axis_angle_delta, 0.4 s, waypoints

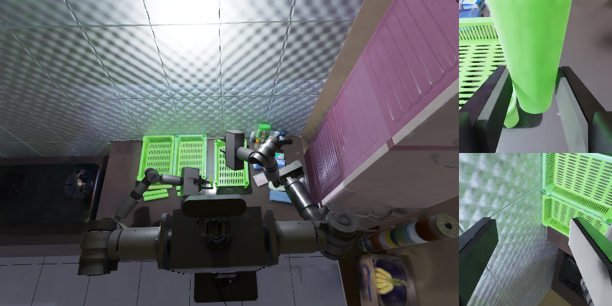R 425 -22 429, 60 43 -68, -76 4 -65, 40. L 339 53 152, 2 -85 -52, -100 1 -6, 23. Camera -132 -33 1419, 46 -2 -89, -4 -100 0

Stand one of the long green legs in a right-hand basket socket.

right position: 0.0 -0.1 0.0; rotation: -0.60 -0.45 0.67 19.9
left position: 0.1 0.2 0.0; rotation: -0.27 0.81 0.52 2.1; gripper: 2.1
